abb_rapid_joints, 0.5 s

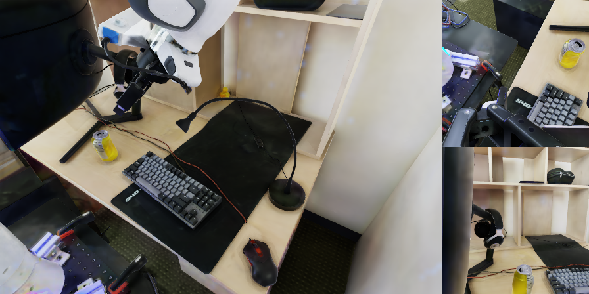R joints -12 -10 -9 -127 26 83 36, 363 0 358, -32 62 -71, 88 47 1, 88. Camera 92 -466 635, 62 44 -65, 58 -81 0
MoveAbsJ [-12.0,-10.3,-8.5,-126.7,26.5,82.6,35.9], vmax, fine, tool0;
g_MoveTo 87.5;

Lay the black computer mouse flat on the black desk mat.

MoveAbsJ [-22.4,-23.2,-16.6,-126.9,23.4,81.6,45.0], vmax, fine, tool0;
g_MoveTo 88.2;
